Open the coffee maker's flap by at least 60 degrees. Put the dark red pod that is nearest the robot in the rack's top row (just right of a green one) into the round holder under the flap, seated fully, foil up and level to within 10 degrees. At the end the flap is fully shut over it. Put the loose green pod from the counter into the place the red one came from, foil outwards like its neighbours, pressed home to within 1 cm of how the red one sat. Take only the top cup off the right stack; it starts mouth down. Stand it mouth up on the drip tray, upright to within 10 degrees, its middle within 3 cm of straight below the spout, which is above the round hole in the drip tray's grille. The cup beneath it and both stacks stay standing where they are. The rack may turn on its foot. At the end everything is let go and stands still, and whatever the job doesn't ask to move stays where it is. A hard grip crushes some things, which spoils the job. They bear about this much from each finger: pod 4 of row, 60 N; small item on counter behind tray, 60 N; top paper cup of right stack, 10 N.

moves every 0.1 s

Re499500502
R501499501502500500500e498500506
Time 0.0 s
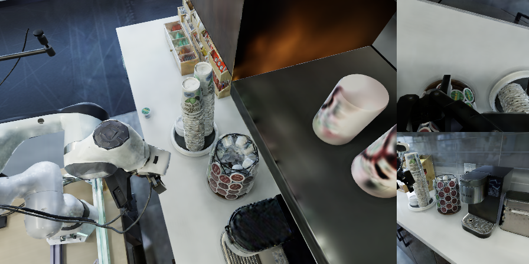C559 R466696326512599513448495585088e340631296

R502498501505500499500e496499514
R504496502508500498500e494499523
R508495501510500496500e493499534
R513494500512500494500e494498542
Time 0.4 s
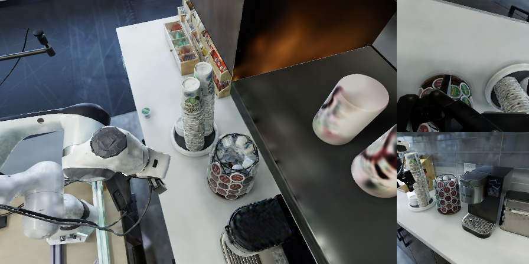C559 R466695326513597520448489585088e338631301

R518494498513500492500e497498549
R524493494514501490500e502498555
R530492489514502487500e507499559
R536492483513503484500e513499561
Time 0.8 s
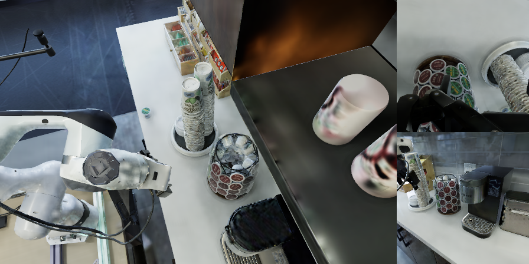C559 R473692325523591534448481584088e339630315

R541492475512505481500e520500560
R544492467510507479500e526501559
R545492458508508478500e532501556
R544492449505510477500e537502551
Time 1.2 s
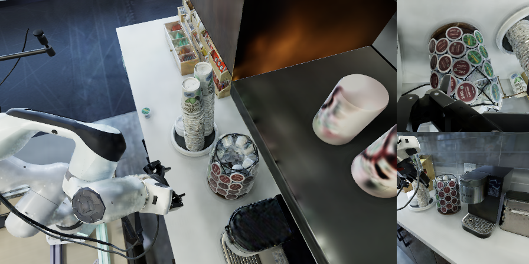C559 R485689316543580542451481585088e345630332

R542493441503511477500e541503546
R538494436501513477500e543503540
R533495433498513479500e543503533
R527497434496513481500e541504527
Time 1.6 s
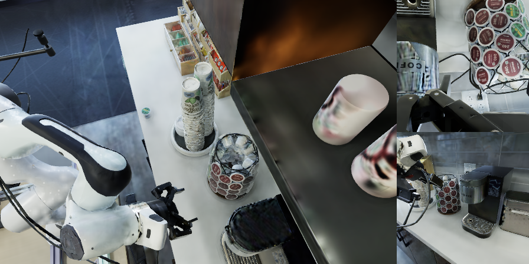C559 R496687298565566537459489591088e357631343

R521497438495513483500e538504522
R516498445495511486500e533504517
R511498455495509489500e527503513
R508499468496507492500e519503509
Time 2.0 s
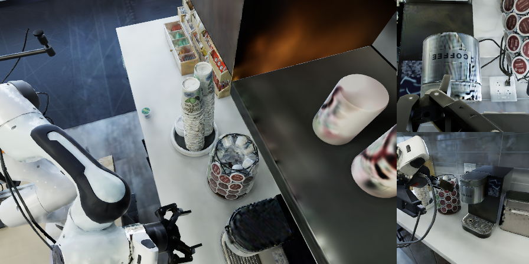C559 R500687282576558528468496595088e366632347

R505499482497504495500e511502506
R504499491498502497500
R503499495498501498500
R503498496498501498500
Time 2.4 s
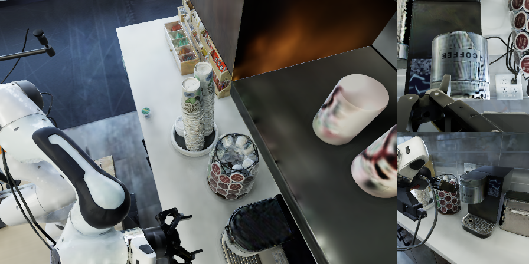C559 R501687280578557526470498595088e368632348

R503498496498501498500
R503498496498501498500
R502499496
R501499497
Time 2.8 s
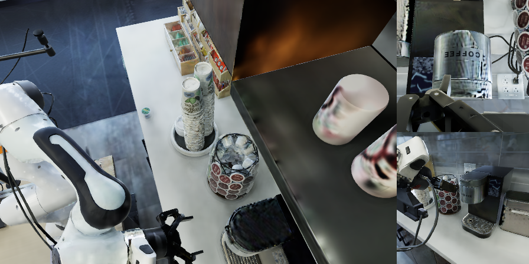C559 R501687279579556525470499596088e369632348

hold
hold
hold
hold
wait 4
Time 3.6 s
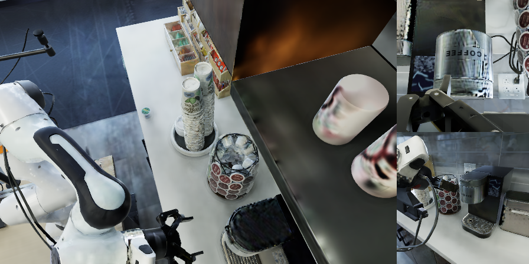C559 R501687278579556524471500596088e369632348

hold
hold
R514504496500505500460
R528508491500509500460
R537511489501511501460
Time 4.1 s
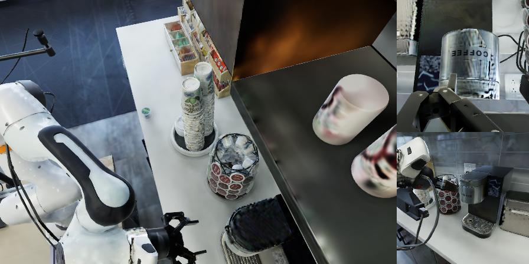C559 R505688277581556519476502597071e370632348

R539508494502508501460
R538503497503504501460
R535499499503502500460
R533497500503501499460
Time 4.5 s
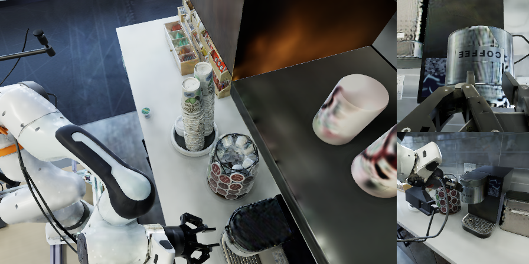C559 R514690277581557515481502598033e375630345

R528497500503501499462
R524497500503500500472
R519497499503500500481
R515497499503500500491
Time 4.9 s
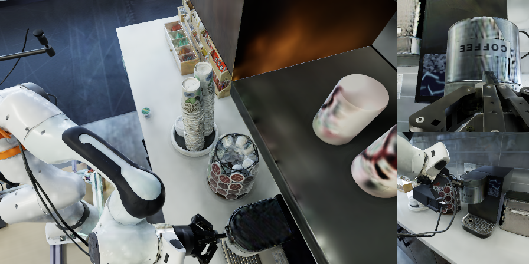C559 R519690278581556515480502598000e378629342

R511496498
R508494498
R506488498
R505483499
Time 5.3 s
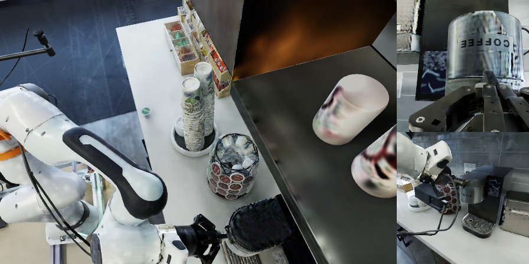C559 R521688278582555516481501598000e379628340

R505475499
R505468500
R506462501
R508457503
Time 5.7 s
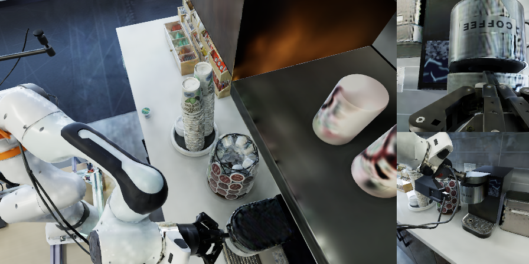C559 R522682277582555515482501598000e379628341

R511457504
R514458506
R517460507
R519463508
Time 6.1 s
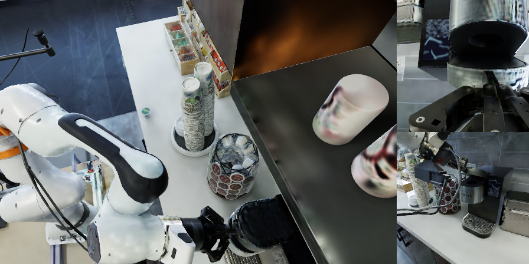C559 R525671278582555514482502598000e379629342

R520465507
R521467507502498502500
R524469506502498502500
R526470506502498502500
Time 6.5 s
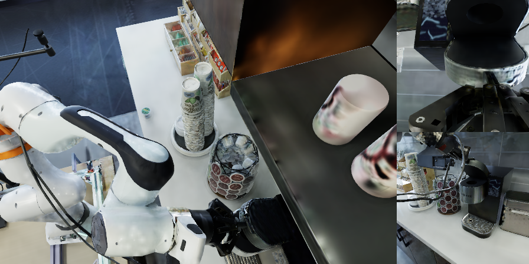C559 R531663281582555514482502598000e381628340

R528470507502498502500
R530471507502498502500
R528476506502499501500
R524481504
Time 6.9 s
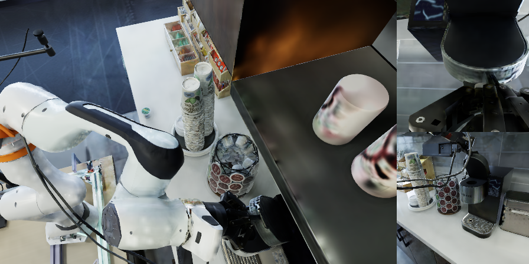C559 R537656283582556514481502598000e384628338

R520486502
R517489501
R515490500
R514491500
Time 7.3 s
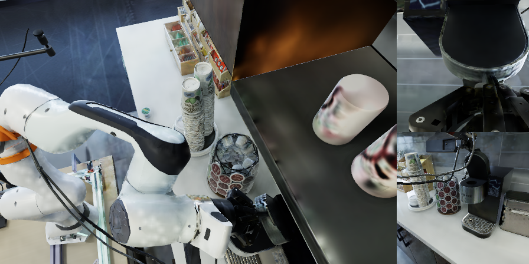C559 R541654284582555515481501598000e386627335

R514491500
R512492499
R509494498
R506495498
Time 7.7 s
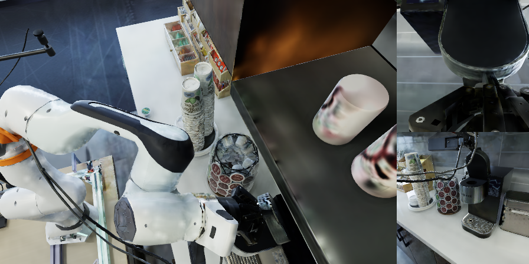C559 R543653285582555515481501598000e387627334

R505496497
R504496497
R504496497
R504496497
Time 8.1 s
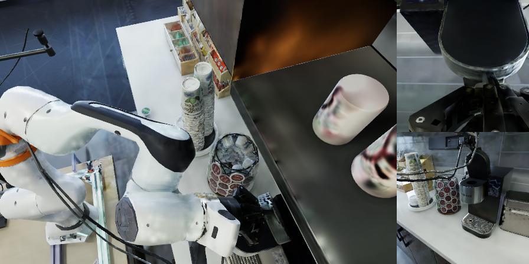C559 R544652285582556515481501598000e388627332

R503497497
R502498498
hold
hold
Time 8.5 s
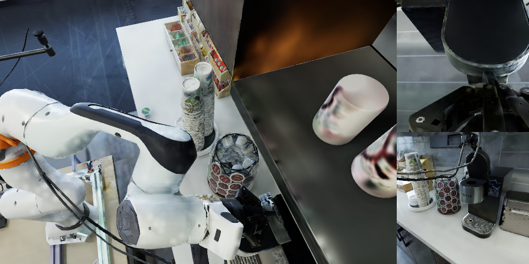C559 R544651284582555516481500598000e388626331

R499502501
R498502501
R498502501
R498502501
R498502501
R498502501
R498502501
R484501498500498499500
R469500495501496497500
R455498493501494495500
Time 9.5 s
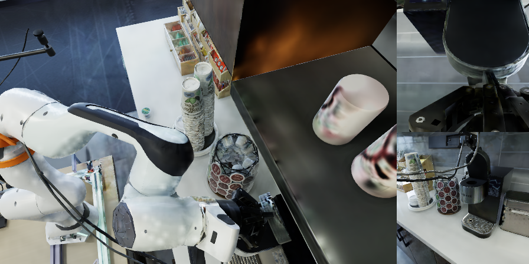C559 R541652283582555517480500598000e387626332

R461497495501495495500
R459502501501494493514
R457509508501492492510
R453514511502490490507
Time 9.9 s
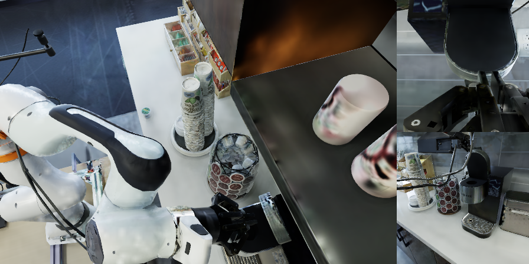C559 R531653282583551521475500597011e381627337

R455522516502490489516
R459527520502489488518
R463532525502489488515
R473523521501492490506
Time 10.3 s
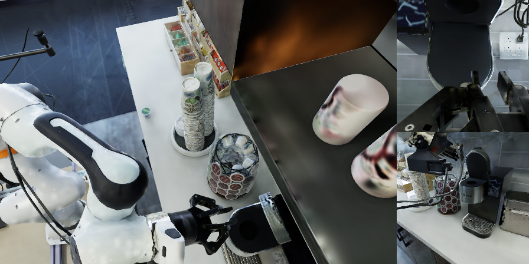C559 R521661286585544530467500594028e374629342

R474522521502492490518
R474523523502491489518
R472527526502490487515
R477519519502492489506
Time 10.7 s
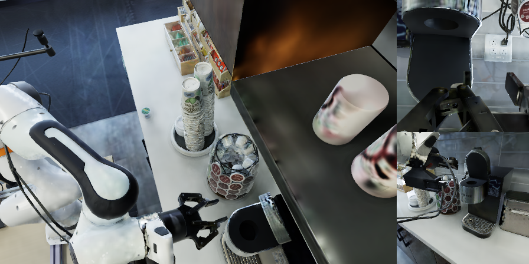C559 R515670292585538537460502592046e370630344

R479520522502492489513
R480520526502491488513
R479524531503490486510
R481526535503490486507
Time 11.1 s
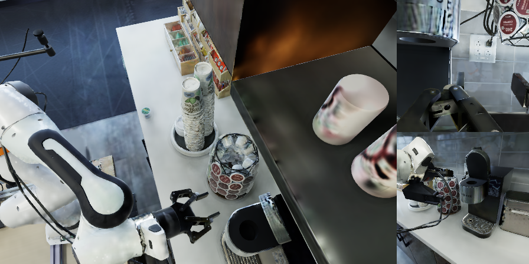C559 R511679299584531544453504588059e367630345

R484526538503491486505
R488524539503491486500
R492523542503492486500
R496523542502492487500
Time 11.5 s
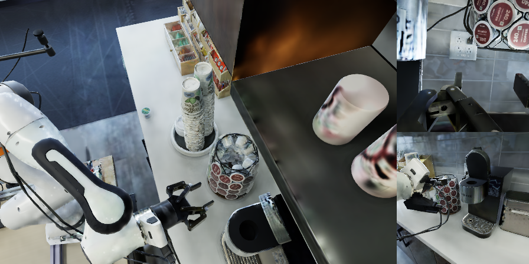C559 R508687310582522552446507584064e365630344

R499522541502493488500
R501515530502494490500
R502511525502495491500
R502508521503496491500
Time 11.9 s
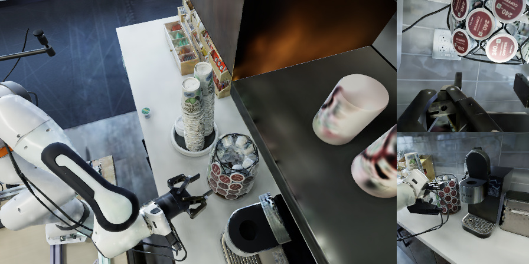C559 R507694320580518557441509580064e366629342

R503507520503497491500
R502507518502497492500
R502505516502498493500
R501503513502498493500
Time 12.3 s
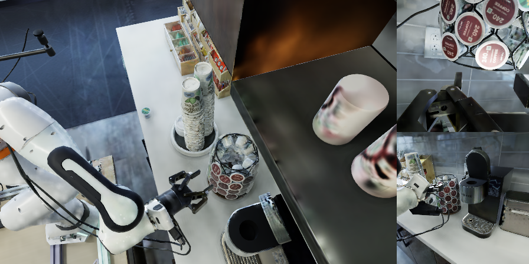C559 R508697325579515560439511578064e367628340

R501502512502499493500
R501502511502499494500
R501502510502499494500
R501501510502499494500
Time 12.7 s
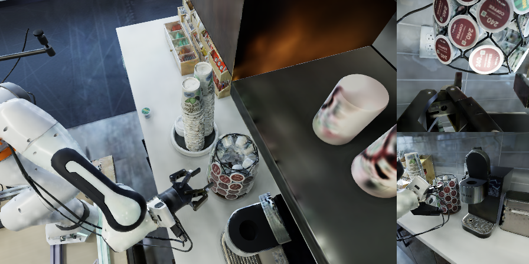C559 R508699327578513561437511577064e369628339

R501499507502499494500
R501498505502500495500
R501497503502500495500
R501496503502501495500
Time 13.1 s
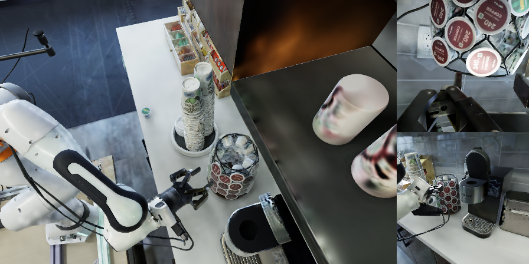C559 R508700328577512562437511577064e369627338

R501495503501501495500
R500495503501501495500
R499497502501500496500
R499498500
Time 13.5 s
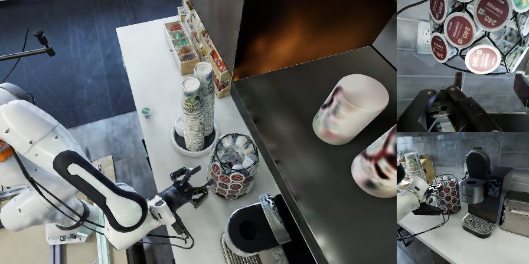C559 R508699329578509562437513577064e369627337

R499499499
R500498498
R500499498
hold
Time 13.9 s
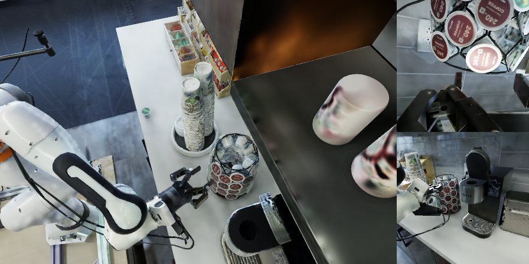C559 R508698329578508562438513577064e370627337

hold
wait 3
R508503507
R514505512
R520507515500501500500
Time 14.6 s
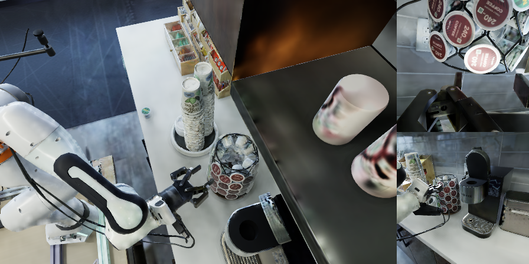C559 R509699330578507562437513577064e370626336

R522508514
R523508512
R522507509
R520505507
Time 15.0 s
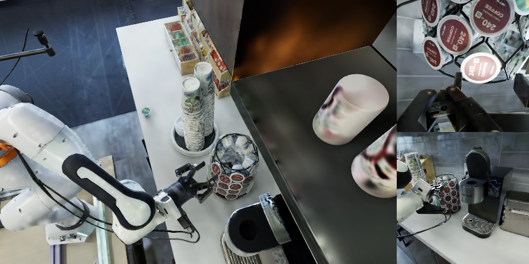C559 R512701334578506562438513577064e373626333

R519505506
R517504504
R516504504
R516504504
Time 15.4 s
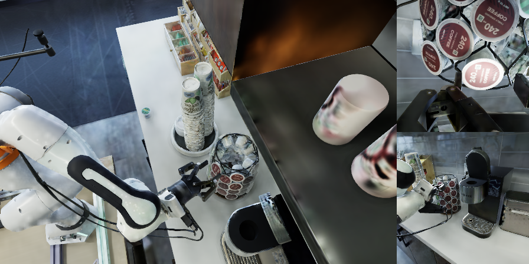C559 R515702336578506562437513577064e376625331

R514503503
R512502502
R510501500
R509501499498502502500
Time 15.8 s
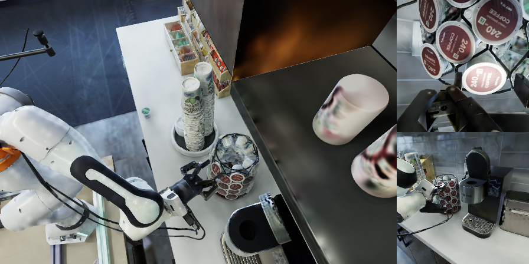C559 R517702337578507562438513577064e377625330

R508501499e503502505
R505500499
R503500498
R500500498501501501460
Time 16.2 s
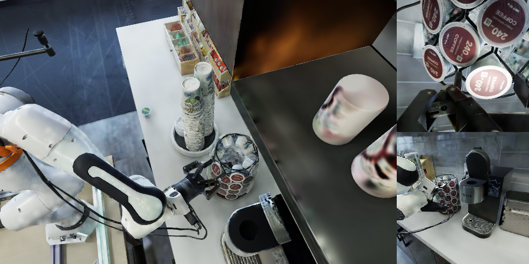C559 R519702337579508561438514578063e378625331

R499500498501500501460
R499500499501500501460
R498500500501500501460
R498499501500500500460
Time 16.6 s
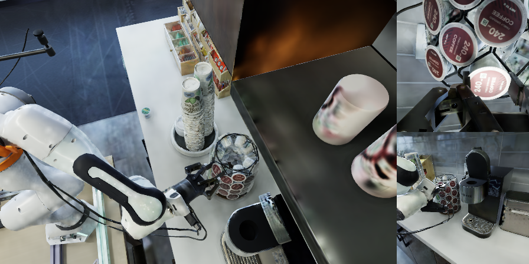C559 R519702336579508561439513578047e378625331

R498499502500499500460
R498499501500499500460
R498499501
R498499501
R498499501
R498499501
R498499501
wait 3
R493498497
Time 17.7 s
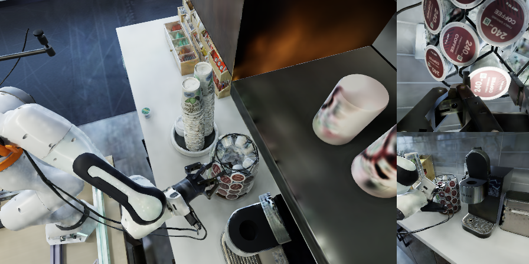C559 R519702336579508561439513578047e378625331

R488496493
R477492484
R468488476
R471489478
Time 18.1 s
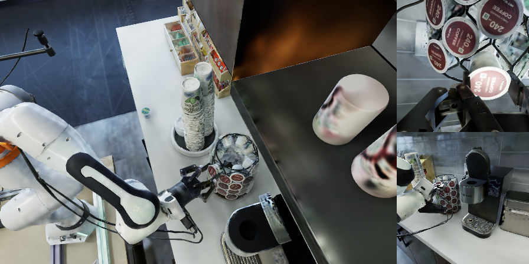C559 R514700332578508562438512577047e374626334

R470489479
R470490482
R474489486
R479488489
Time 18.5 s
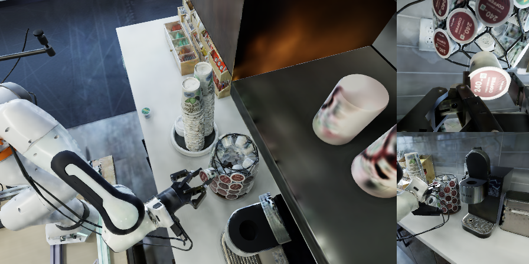C559 R507697327579508561438513578047e368628340

R490480486499506506490
R499472482498510512490
R505465478497515517490
R509459477496517519490
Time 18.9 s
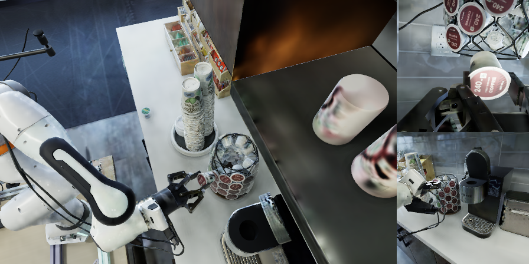C559 R506691321582518554444506583047e362632347

R511455477496518520490
R512455475496518520490
R514457473497518520490
R517459469497519520490
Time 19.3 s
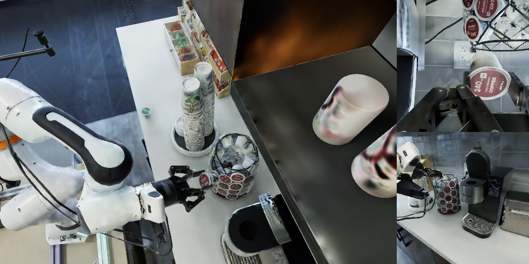C559 R508679316583539539458499591047e356638355

R520465465498519519490
R524469463498519519490
R528477463498519519490
R531482463498518520490
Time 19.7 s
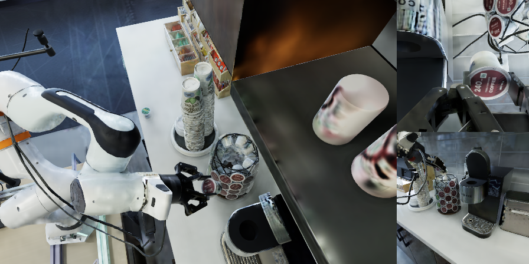C559 R511671307579558522477495597047e361639358

R536488463498518519490
R538492463499517519490
R541498463500516519490
R542502462501515519490
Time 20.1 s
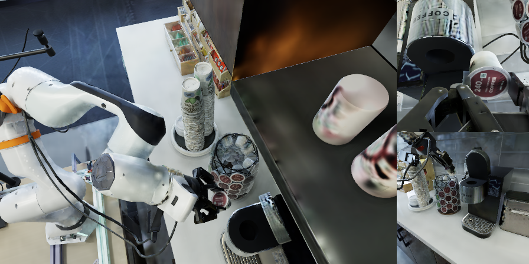C559 R518672297567574504498497600047e375638358

R541504464501513518490
R539503469502511515490
R535499475502509512490
R526493484503505507490
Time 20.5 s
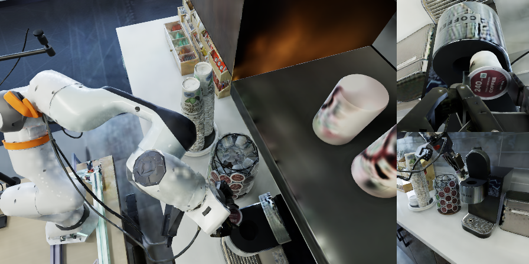C559 R526677287552585493514499599047e390636353

R522491488503503505490
R519490491503502505490
R518491492502502504490
R518491492502501504490
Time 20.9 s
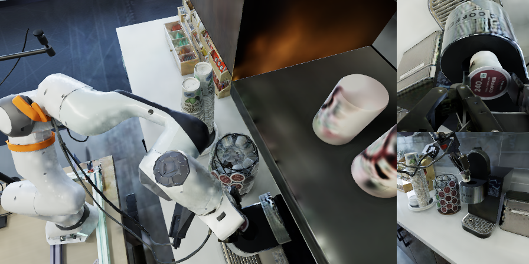C559 R530679284546588490520501598047e396636349

R516490493502501503490e515492476
R515489494502500502490
R514488495503500502490
R514487495503500502490
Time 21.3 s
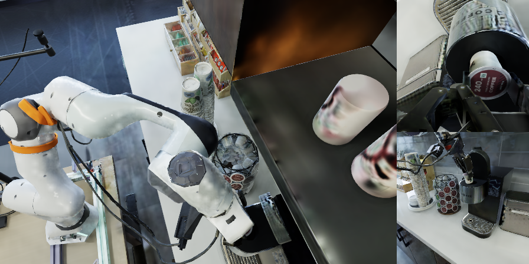C559 R532681281541590488523503597047e400636347

R513486496503499501490
R511485498503498499490
R509484501503498498490
R507484502503497498490
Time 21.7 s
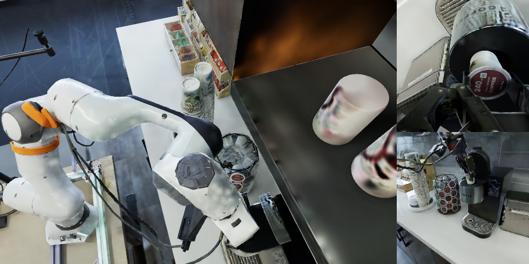C559 R533681280539591487525503597047e402636345

R507484503503497498490
R507484502502497498490
R506486502502497498490
R503491501502498499490
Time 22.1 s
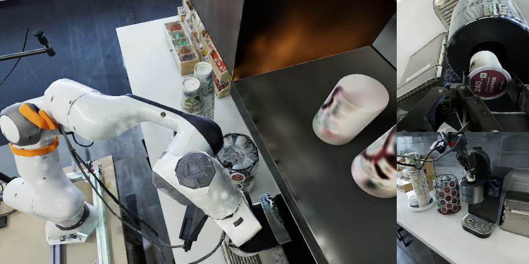C559 R535678281541591489524501597047e402635343

R502496501
hold
hold
R499502500
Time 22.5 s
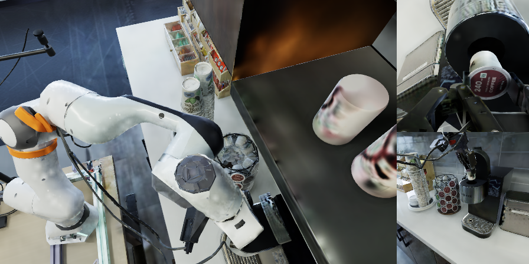C559 R535677281541591492522499597047e402634341

R499502500
hold
R499501499
R499501499
R499501499
R499501498
R499501498
R498501498
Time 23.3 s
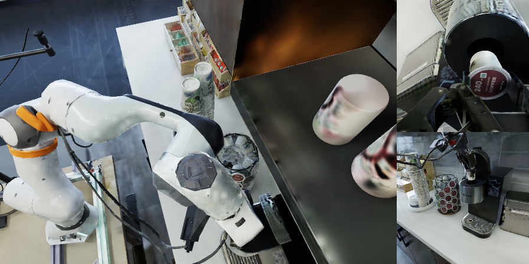C559 R535677281541591491522500597047e402634342

R498501498
R499500499
R499500499
hold
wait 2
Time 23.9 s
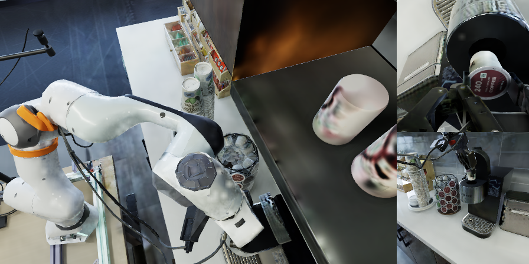C559 R535677281541591490523500597047e402635342

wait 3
R502509503
R504517505
R504517505
R507519505
R509517504
